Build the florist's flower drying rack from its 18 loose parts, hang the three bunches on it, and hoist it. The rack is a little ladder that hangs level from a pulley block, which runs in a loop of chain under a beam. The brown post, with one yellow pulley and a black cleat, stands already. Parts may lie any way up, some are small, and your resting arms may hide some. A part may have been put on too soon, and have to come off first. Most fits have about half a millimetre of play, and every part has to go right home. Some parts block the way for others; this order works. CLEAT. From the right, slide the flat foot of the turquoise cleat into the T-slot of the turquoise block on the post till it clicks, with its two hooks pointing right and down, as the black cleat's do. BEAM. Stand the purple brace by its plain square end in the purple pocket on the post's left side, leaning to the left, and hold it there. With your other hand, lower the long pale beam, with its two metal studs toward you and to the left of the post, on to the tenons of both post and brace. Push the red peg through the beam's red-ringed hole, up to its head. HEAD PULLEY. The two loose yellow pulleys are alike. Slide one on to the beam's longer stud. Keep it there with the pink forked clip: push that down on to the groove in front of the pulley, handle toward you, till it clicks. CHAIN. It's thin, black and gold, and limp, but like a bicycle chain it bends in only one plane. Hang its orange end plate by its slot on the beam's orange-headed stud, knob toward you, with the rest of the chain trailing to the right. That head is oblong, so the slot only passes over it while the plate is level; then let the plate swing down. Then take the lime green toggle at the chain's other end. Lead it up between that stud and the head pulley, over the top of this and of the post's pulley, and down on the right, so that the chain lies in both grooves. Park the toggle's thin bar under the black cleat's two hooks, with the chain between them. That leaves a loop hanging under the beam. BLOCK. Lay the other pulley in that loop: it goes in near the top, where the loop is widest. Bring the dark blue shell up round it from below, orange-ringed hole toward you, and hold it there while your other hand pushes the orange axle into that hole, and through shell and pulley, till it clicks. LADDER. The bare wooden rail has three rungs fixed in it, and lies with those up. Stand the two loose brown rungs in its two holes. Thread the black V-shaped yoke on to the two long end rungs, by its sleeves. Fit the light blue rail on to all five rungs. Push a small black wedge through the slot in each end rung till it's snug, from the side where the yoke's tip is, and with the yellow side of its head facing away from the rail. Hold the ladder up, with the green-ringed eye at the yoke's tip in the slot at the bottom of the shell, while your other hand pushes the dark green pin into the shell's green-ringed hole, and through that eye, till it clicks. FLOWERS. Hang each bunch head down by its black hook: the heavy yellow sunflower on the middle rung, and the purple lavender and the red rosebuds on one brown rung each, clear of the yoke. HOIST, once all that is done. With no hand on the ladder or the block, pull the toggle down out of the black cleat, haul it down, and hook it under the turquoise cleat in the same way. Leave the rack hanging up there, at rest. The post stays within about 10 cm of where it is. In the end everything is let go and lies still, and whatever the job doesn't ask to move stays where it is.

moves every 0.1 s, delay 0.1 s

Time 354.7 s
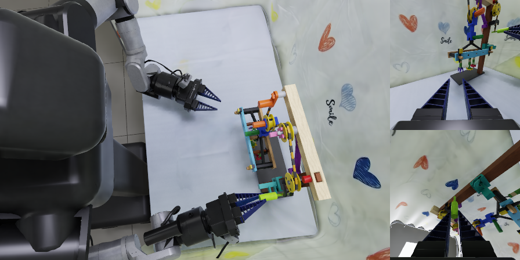C576 R549668246594484530490570570018e420674203 L524703325592494462461500408033e440653388

R501526492
R501526492
R502526492
R501525493e507501495
R501524495e507500495
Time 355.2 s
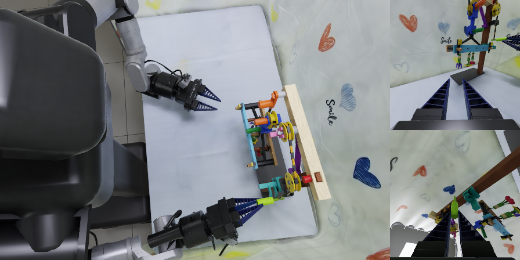C576 R550679242594484530490570570018e422675204 L524703325592494462461500408033e440653388

R500517499
R500515499
R500514499
R500515500
R499511500
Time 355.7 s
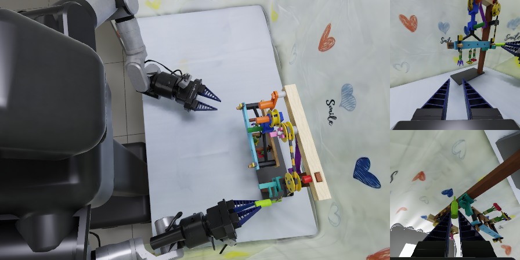C576 R550686241594484530490570570018e425675203 L524703325592494462461500408033e440653388

R499509500
R500508500
R500509500
R499509500e504499495
R499509501e504499495
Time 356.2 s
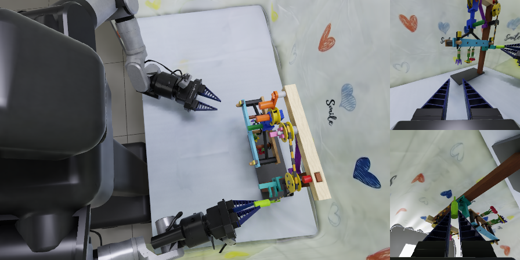C576 R550689241594484530490570570018e426675203 L524703325592494462461500408033e440653388

R499509501
R500508500
R500505500
R499504500
R499503500
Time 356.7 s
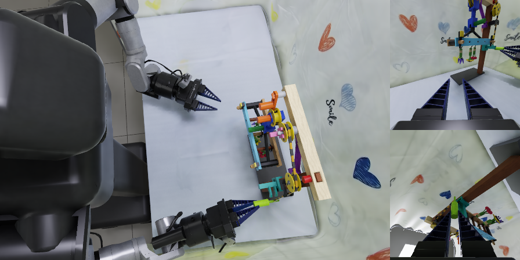C576 R550691241594484530490570570018e427675202 L524703325592494462461500408033e440653388

R499503500
R499503500
R500503500
R500502499
hold
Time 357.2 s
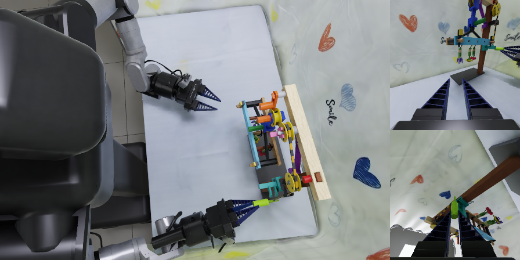C576 R550692241594485530489570570018e427675202 L524703325592494462461500408033e440653388

hold
hold
hold
hold
hold
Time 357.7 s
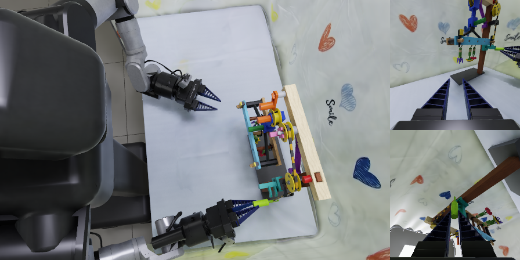C576 R550692241594485530489570570018e427675202 L524703325592494462461500408033e440653388

hold
hold
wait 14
R499501505
R498502509
R498502512
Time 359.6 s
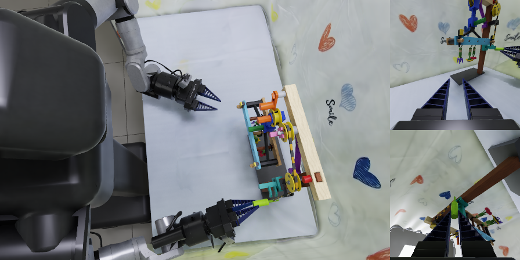C576 R550692242594485530489570570018e427675203 L524703325592494462461500408033e440653388

R498501511
R498500511
R498499510
R499499507e502500498
R500495504e502499495
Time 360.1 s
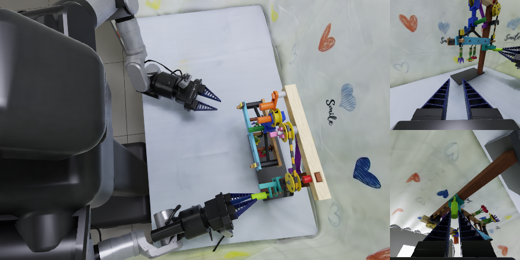C576 R549693246594485529489570570018e426676206 L524703325592494462461500408033e440653388

R500492504
R500489504
R500487504
R500490503
R501493501
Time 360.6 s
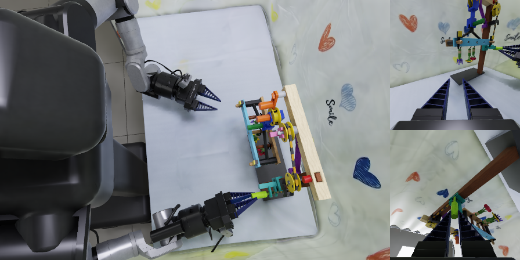C576 R549690247594486530488570570018e425675204 L524703325592494462461500408033e440653388

R501496501
R500496501
R500497501
R501497501
R501498501
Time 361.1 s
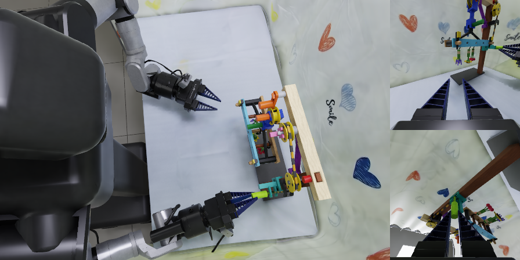C576 R549689247594486530489570570018e425675204 L524703325592494462461500408033e440653388

R500498500
hold
hold
hold
hold
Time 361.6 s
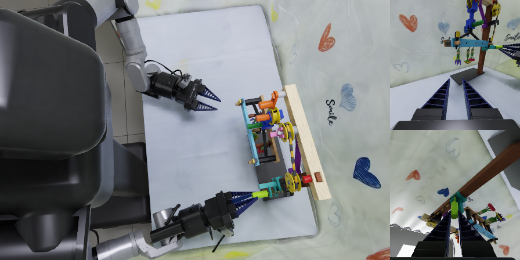C576 R549689247594485530489570570018e425675204 L524703325592494462461500408033e440653388

hold
hold
hold
hold
hold
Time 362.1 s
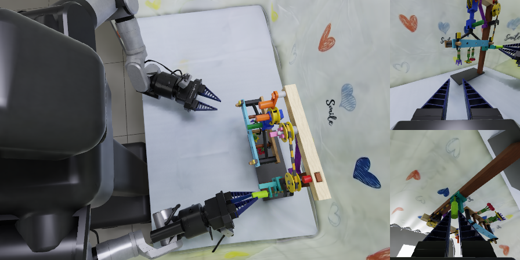C576 R549689247594485530489570570018e425675204 L524703325592494462461500408033e440653388

hold
hold
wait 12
R500500500500500500518
R500500500500500500518
R500500500500500500512
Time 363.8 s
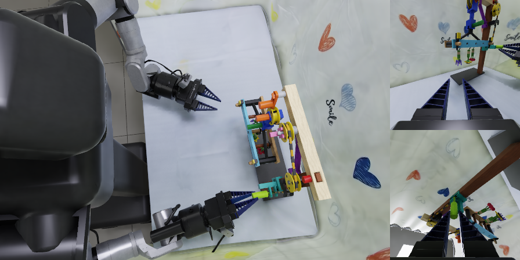C576 R549689247594485530489570570028e425675204 L524703325592494462461500408033e440653388

hold
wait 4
R489502497
R480503494
R479504494
R488502498
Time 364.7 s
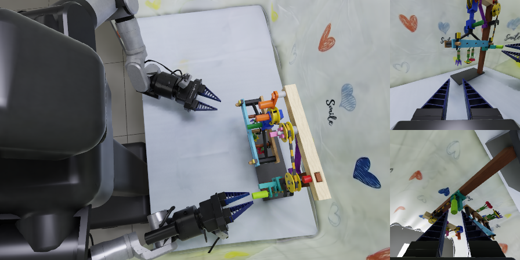C576 R544690245594485529489570570034e422674203 L524703325592494462461500408033e440653388

R490501499
R489501498
R489502497
R491501499e497496493
R493500500e499497493
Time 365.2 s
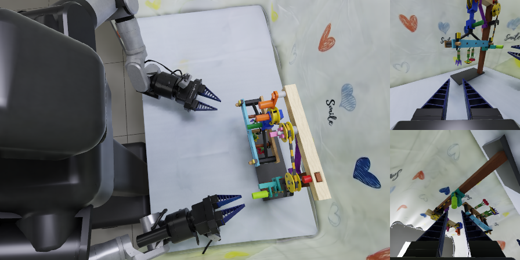C576 R538691243594485529489571570034e417672202 L524703325592494462461500408033e440653388

R494500500
R495500499
R495500499
R495500500
R495500500
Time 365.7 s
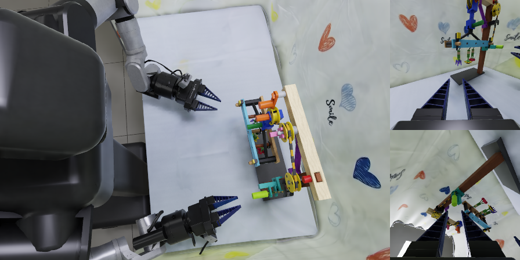C576 R535691243594485530489571570034e416671200 L524703325592494462461500408033e440653388

R497500500
hold
hold
hold
hold
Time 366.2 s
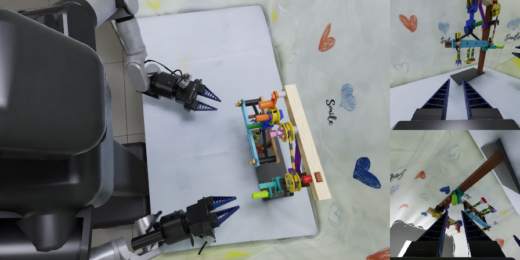C576 R535691243594485530489571570034e415670199 L524703325592494462461500408033e440653388

hold
hold
hold
hold
hold
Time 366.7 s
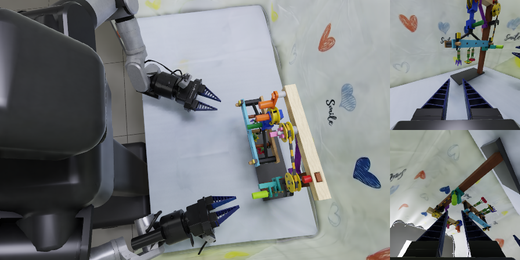C576 R535691243594485530489570570034e415670199 L524703325592494462461500408033e440653388

hold
hold
hold
hold
hold
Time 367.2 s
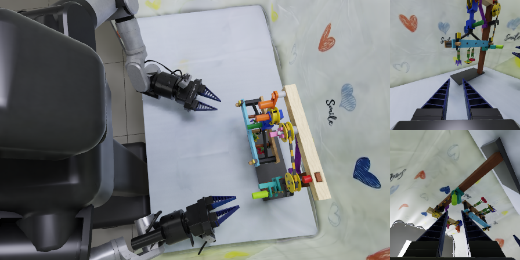C576 R535691243594485530489570570034e415670199 L524703325592494462461500408033e440653388

done
